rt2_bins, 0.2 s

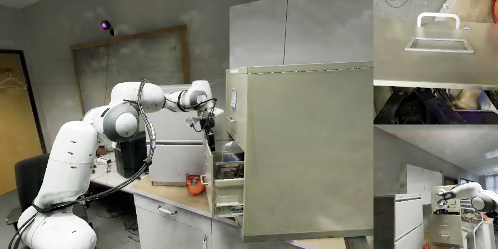R 695 -125 381, 7 -13 -99, 82 58 -1, 70. Camera -177 -554 752, 81 53 -24, 54 -84 -5

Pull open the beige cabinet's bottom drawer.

0 123 134 128 128 128 127 50
